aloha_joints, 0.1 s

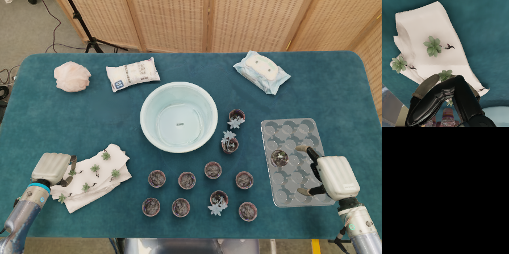R joints 12 -71 3 -100 -81 76 -7, 341 -325 156, 27 63 -72, 94 -1 34, 102, tips -24 72 137, -34 160 141, -29 81 87, -42 78 75, -55 82 61. L joints -33 -72 -2 -85 52 45 25, 397 370 48, -7 -36 -93, 99 -16 -1, 20, tips 27 94 112, 48 115 133, 46 76 89, 53 76 66, 69 76 56. Camera 209 -26 859, 37 0 -93, -6 -100 -2
[-0.578, -1.256, -0.030, -1.483, 0.907, 0.794, 0.440, 0.21, 0.027, 0.094, 0.112, 0.048, 0.115, 0.133, 0.046, 0.076, 0.089, 0.053, 0.076, 0.066, 0.069, 0.076, 0.056, 0.208, -1.235, 0.058, -1.752, -1.408, 1.320, -0.125, 1.00, -0.024, 0.072, 0.137, -0.034, 0.160, 0.141, -0.029, 0.081, 0.087, -0.042, 0.078, 0.075, -0.055, 0.082, 0.061]

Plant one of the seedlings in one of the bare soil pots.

[-0.612, -1.175, -0.035, -1.626, 0.879, 0.818, 0.496, 0.19, 0.027, 0.094, 0.112, 0.048, 0.115, 0.133, 0.046, 0.076, 0.089, 0.053, 0.076, 0.066, 0.069, 0.076, 0.056, 0.208, -1.235, 0.058, -1.752, -1.408, 1.320, -0.125, 1.00, -0.024, 0.072, 0.137, -0.034, 0.160, 0.141, -0.029, 0.081, 0.087, -0.042, 0.078, 0.075, -0.055, 0.082, 0.061]
